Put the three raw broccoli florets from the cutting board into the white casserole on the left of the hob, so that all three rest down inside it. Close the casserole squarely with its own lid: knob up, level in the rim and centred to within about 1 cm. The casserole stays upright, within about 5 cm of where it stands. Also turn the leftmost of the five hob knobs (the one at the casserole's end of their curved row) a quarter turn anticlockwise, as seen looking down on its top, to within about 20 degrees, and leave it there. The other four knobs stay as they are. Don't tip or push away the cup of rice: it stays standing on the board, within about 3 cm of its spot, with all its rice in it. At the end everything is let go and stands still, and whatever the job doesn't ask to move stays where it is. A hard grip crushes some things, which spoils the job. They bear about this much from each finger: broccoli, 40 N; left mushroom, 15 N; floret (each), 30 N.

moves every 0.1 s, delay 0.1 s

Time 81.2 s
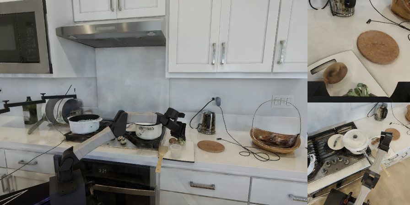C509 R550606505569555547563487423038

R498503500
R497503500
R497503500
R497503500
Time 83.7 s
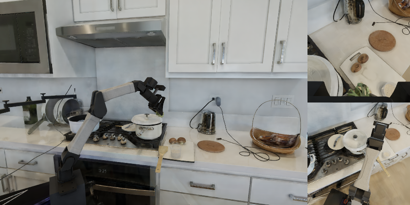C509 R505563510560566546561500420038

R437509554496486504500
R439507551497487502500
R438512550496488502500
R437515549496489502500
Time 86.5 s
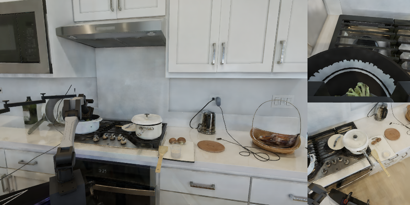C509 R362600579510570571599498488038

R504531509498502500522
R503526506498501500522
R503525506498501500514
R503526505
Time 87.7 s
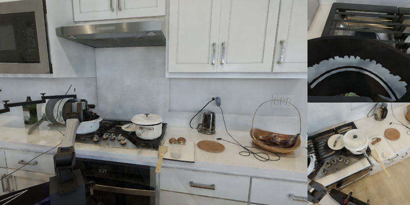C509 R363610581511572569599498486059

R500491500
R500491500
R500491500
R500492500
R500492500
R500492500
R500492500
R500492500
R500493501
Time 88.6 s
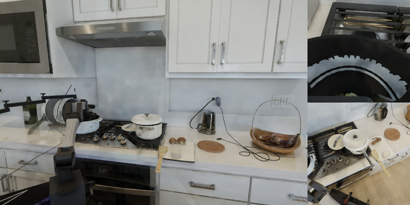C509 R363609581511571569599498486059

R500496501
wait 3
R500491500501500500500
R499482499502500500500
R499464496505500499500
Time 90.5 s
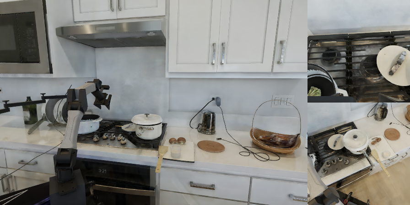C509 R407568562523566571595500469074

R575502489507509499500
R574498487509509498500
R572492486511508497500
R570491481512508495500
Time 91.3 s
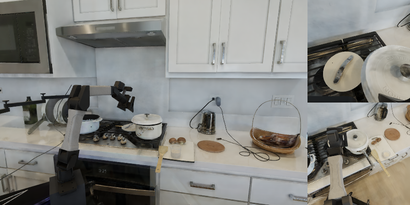C509 R459567543547553571583501444074

R556495464509508492500
R541496471507505493500
R530497479506503494500
R514498493504500496500
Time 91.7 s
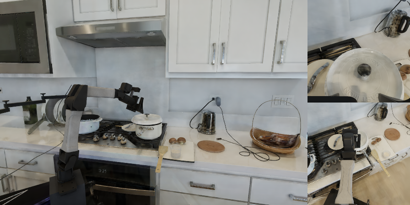C509 R477565530558545568576500435074

R504501501502498498500
R499504505
R497506505
R497507504
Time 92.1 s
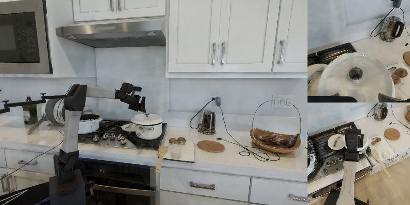C509 R479563529559542570577499436074

R496508504
R498508503
R498508502
R499506502
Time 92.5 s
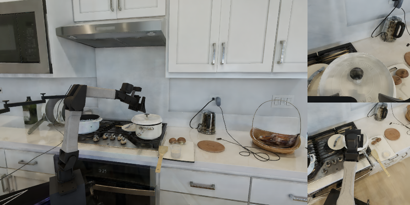C509 R478564529558542570577500436074

R499505502
R499504502
R499504501
R500504501
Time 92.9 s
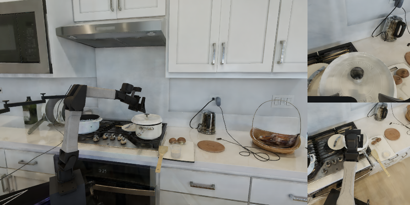C509 R478564530558542570577500437074

R500504501
R500503501
R500503501
R501503500
R501503500
R501503500
R501503500
R501502500
hold
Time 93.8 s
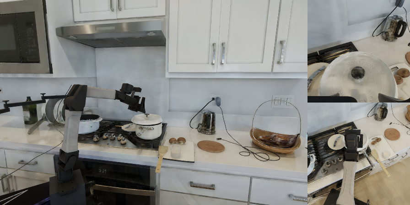C509 R478565530557542570578500437074

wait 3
R504503504
R508507509
R515514519
R520517527
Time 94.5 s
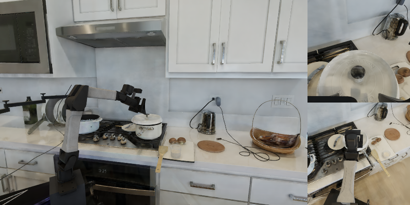C509 R479570532557545569578500437074

R523511532503500498500
R523504532504500497500
R519493528505500496495
R500500500500500500495
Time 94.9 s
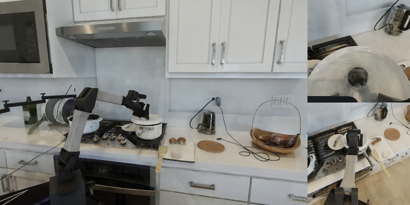C509 R484578538556547568578499437071

R500500500500500500490
R494501493499500501491
R495500493498500502495
R495501493
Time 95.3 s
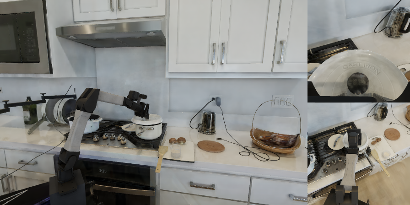C509 R486578540556545570578500438058

R495500493
R496501492
R496501492
R496500493
R496501493
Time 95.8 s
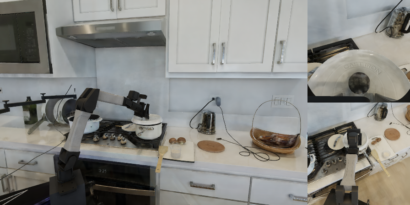C509 R485578540556545570578500438061

R496501495
R498500496
hold
hold
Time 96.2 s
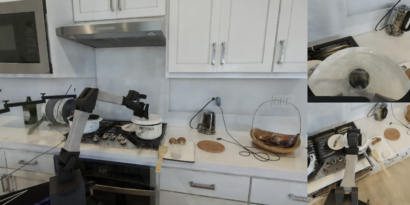C509 R484578539555547569578499438061

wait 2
R501497502501501499500
R503495503502501498500
R507492507503501498500
R510490511504501497500
R511489512504501497500
R513490515504501497500
R515491517505501497500
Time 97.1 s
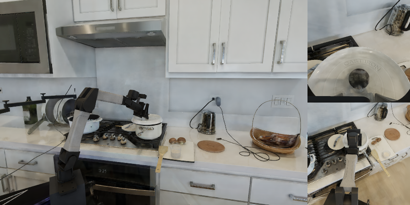C509 R485577539555547569578499438061

R515494518505501497500
R515496518504501497500
R513495516504501497500
R514493516505501496500
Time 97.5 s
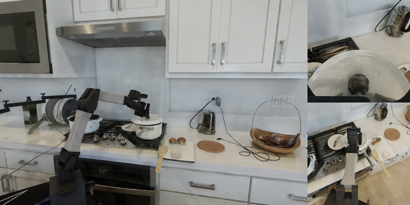C509 R487578541556547569578499437061

R514492517505501496500
R514492517505500496500
R512492515505500497500
R510493512504500497500
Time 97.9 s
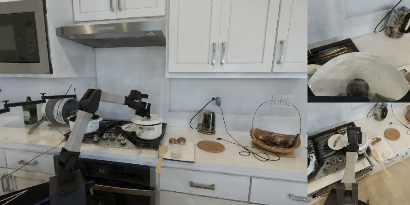C509 R488578542556546569578499437061

R509492512504500497500
R509492512505500497500
R509492512505500497500
R507494510504500497500
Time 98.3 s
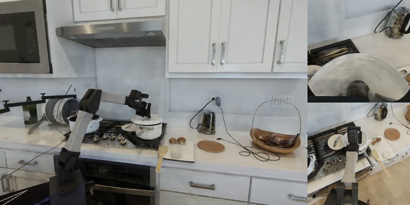C509 R488578543556546569578499437061

R505493509504500497500
R504492506503500498500
R503493504503500498500
R501495502
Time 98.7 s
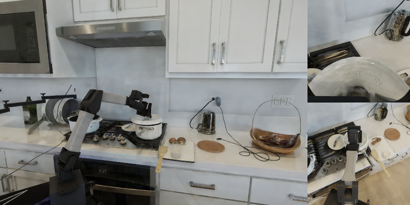C509 R490576545557543570578499437061

hold
hold
R499503498
R498504498
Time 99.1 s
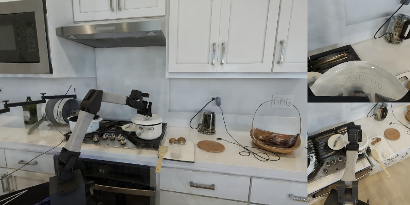C509 R491575546558541571578500437061

R498503498
R499503498
R499503498
R499503498
R499503498
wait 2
R499497500
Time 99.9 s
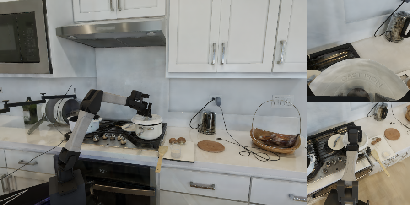C509 R490577546557542570578500437061

R499497500
R500497500500500500460
R500497499500500500460
R500497500500500500460
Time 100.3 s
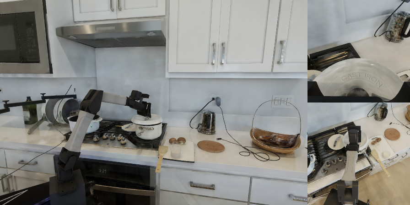C509 R490577546557542571578500437036

R500497499500500500465
R500497499500500500465
R500497499500500500465
R500490500
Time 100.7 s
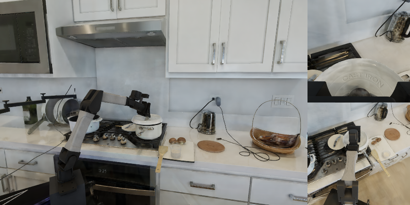C509 R490577546557542571578500437036

R500484501501500499490
R501472501500500500490
R503461503
R505453505501500499490
R506446508504500496490
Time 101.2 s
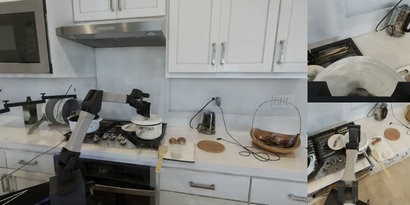C509 R488577544554552566578500437035

R506445508507500494490
R507445509510500491490
R509445509513500490490
R511444512514500488490
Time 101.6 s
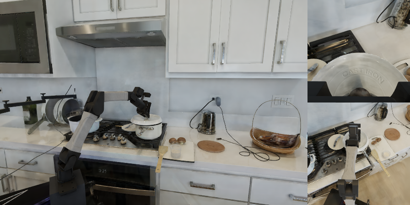C509 R487578543551559563578500437035

R511444513515500488490
R510444513515500488490
R511444513515500488490
R512445514515500488490
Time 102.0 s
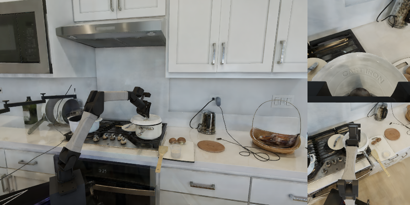C509 R487577542550560562578500437035

R512446515515500488490
R513449516516500487490
R512456516515500488490
R511465513513500490490
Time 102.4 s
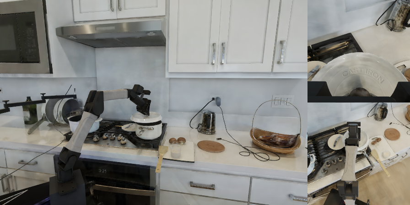C509 R488572543552557564578500437035

R510468512511500491490
R509469511511500491490
R508470511510500491490
R508472509510500492490
